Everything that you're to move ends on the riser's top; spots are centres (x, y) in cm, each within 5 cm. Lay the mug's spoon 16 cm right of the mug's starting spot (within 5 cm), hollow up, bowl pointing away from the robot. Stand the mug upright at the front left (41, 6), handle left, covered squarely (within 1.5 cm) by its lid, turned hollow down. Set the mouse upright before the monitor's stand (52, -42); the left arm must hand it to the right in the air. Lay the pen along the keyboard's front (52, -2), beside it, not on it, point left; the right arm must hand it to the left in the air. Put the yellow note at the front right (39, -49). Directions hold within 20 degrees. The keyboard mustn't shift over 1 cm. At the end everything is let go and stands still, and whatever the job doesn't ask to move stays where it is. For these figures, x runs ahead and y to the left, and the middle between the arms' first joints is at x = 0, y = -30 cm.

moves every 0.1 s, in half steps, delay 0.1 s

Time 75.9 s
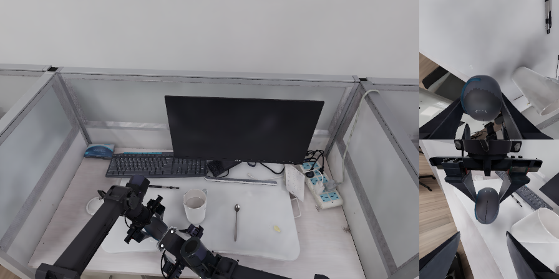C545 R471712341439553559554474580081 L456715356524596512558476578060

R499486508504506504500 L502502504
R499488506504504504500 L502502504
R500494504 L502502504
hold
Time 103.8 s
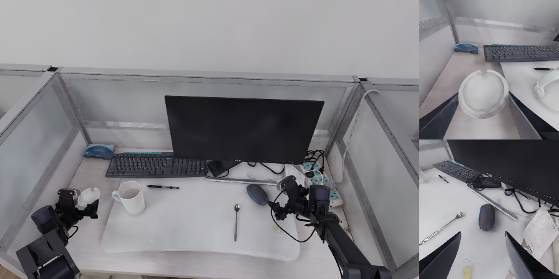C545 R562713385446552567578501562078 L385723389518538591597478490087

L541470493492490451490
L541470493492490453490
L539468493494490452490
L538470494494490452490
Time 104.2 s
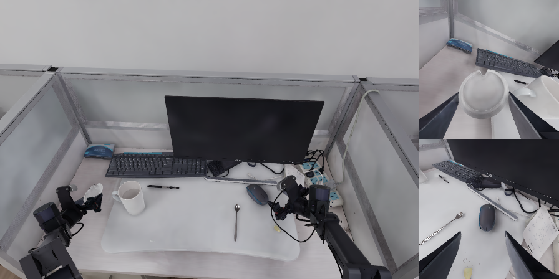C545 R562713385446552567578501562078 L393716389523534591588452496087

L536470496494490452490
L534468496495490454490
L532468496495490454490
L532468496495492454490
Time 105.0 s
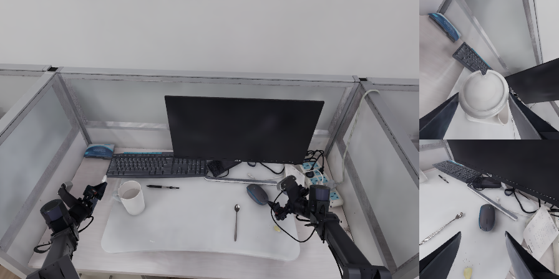C545 R562713385446552567578501562078 L406702387530524592548412507087

L518472500495488456490
L518472500495488456490
L516472500495486456490
L516474500495486454490
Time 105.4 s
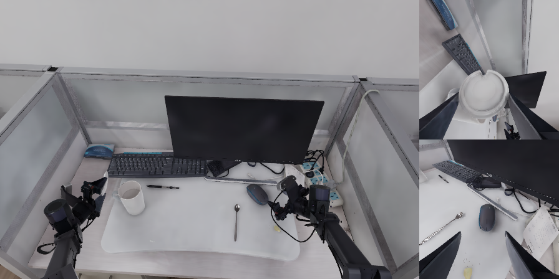C545 R562713385446552567578501562078 L410696387530518594522403511087

L514476500495486454490
L512476503495486456490
L510478503497486456490
L510482501497486456490
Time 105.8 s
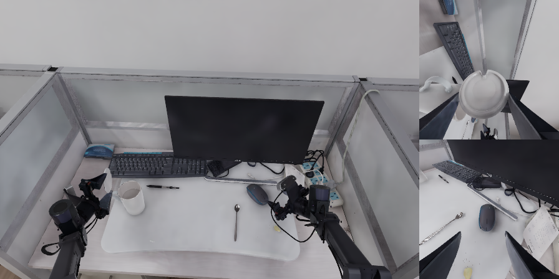C545 R562713385446552567578501562078 L414691387528512595494401514087

L508486501495486454490
L508486503495486454490
L508492503497486456490
L508496501497486456490
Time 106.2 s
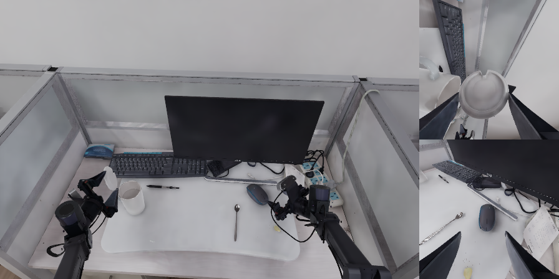C545 R562713385446552567578501562078 L418688387525507597466407516087

L506498501497486456490
L506498501497486454490
L504500502497486454490
L504502502497486456490
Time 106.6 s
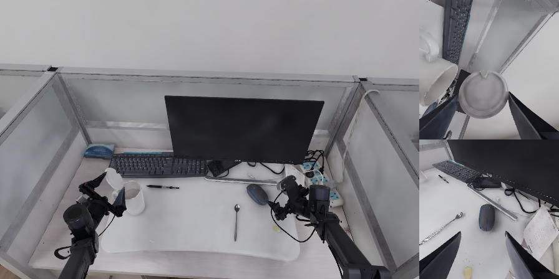C545 R562713385446552567578501562078 L421688386521504598441421515087

L504506504497486456490
L506506501497484456490
L504508502497484456490
L502510502497484456490
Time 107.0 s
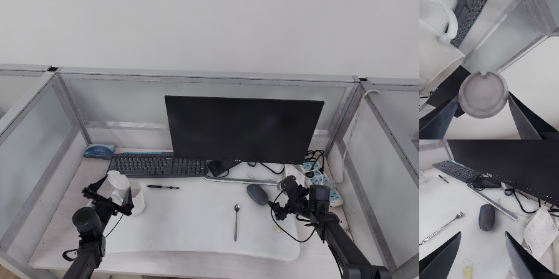C545 R562713385446552567578501562078 L424689386515501599422439513087

L502514502497486454490
L504516502497486454490
L504516502497486454490
L502518502497484458490
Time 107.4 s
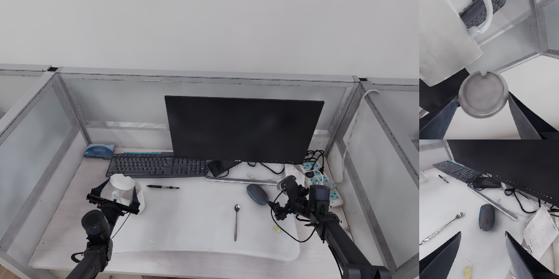C545 R562713385446552567578501562078 L426692386510500600408463509087

L496514502498488470490
L496512500499488476490
L498512500499490474490
L500514500497490472490
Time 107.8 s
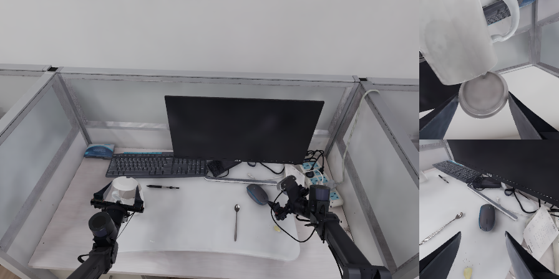C545 R562713385446552567578501562078 L428694386505500600402480505087

L496512502498490480490
L496512502498490482490
L496514500497490478490
L496510500498492484490
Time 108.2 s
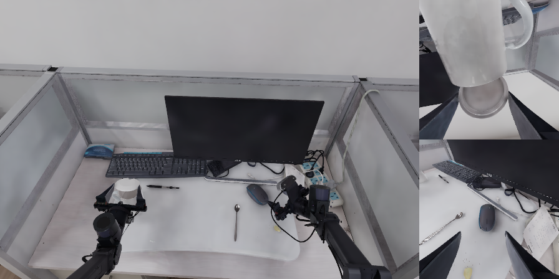C545 R562713385446552567578501562078 L429696386502501600400492502087

L492506501499494492490
L492504501
L494504501
L494504501
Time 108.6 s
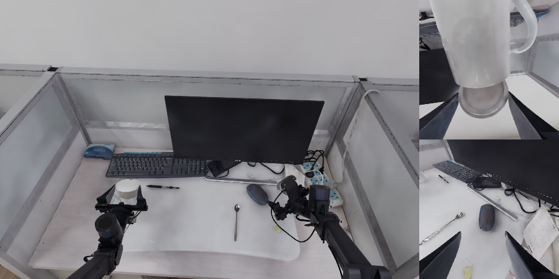C545 R562713385446552567578501562078 L429696386502501600400495502087

L492504501
L494502501
hold
hold
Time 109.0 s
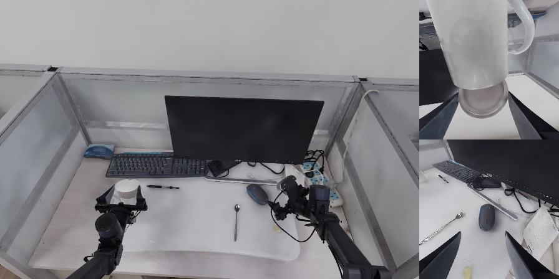C545 R562713385446552567578501562078 L428696386500502600400496500087

hold
hold
L501508506500500500506
L501514512
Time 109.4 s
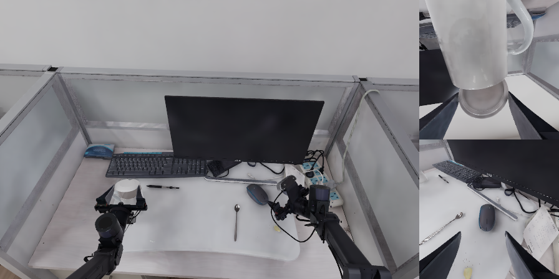C545 R562713385446552567578501562078 L428697386499502600400496500087

L501518510
L500514504
L500514498
L499516494
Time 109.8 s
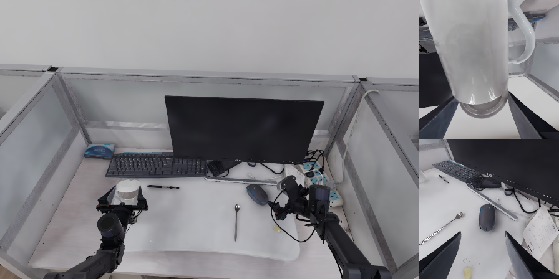C545 R562713385446552567578501562078 L428699388499501600400496499087

L502514496
L502520498
L500524496
L500524496
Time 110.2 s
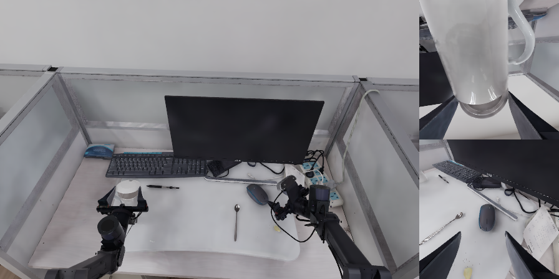C545 R562713385446552567578501562078 L428700387499498600400496499087

L502528498494500501500
L502532498492500501500
L500530498492500501500
L500528498490500501500
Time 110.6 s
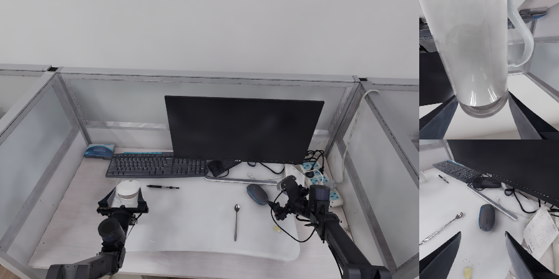C545 R562713385446552567578501562078 L428701387499497600400496499087

L502524500490500501500
L502524500490500501500
L500524500490500499500
L500522500492502499500
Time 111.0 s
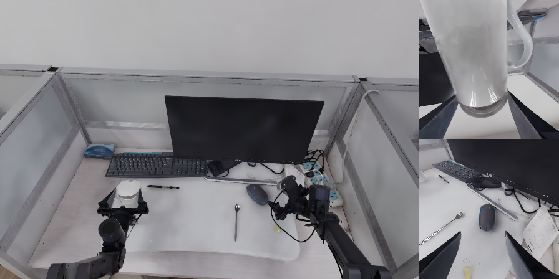C545 R562713385446552567578501562078 L428702387499498600400496499087

L502520500492502501500
L504516500494502501500
L502510500
L502504500
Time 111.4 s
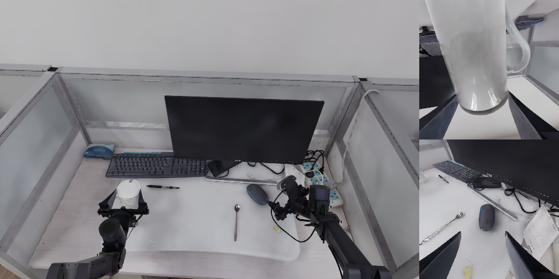C545 R562713385446552567578501562078 L428704387499500600400496499087

hold
hold
L500502500498500500514
hold
hold
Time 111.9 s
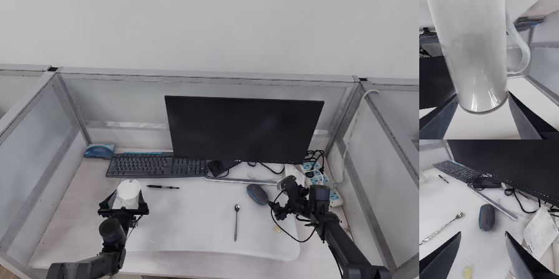C545 R562713385446552567578501562078 L428706386500503600400496500088

L498490500
L498486500506498501500
L498486500506498499500
L498488500
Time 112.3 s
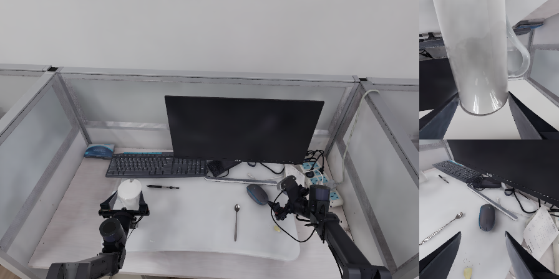C545 R562713385446552567578501562078 L428705386500503600400496500088

L497494488
L497496478
L501498472
L500500470
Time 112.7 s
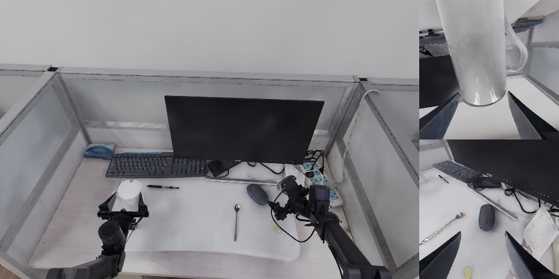C545 R562713385446552567578501562078 L428704383499501600400496499088

L499494460
L499488454
L498492470
L500494468
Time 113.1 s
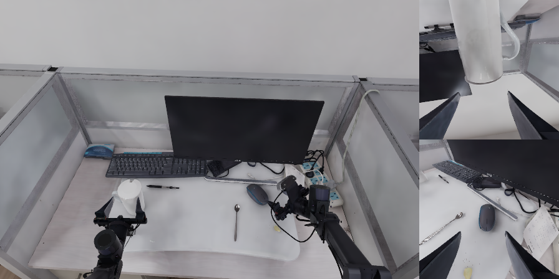C545 R562713385446552567578501562078 L428700376499499600400496499088

L501486458
L499484460
L498496470494500501500
L500508486494500501500
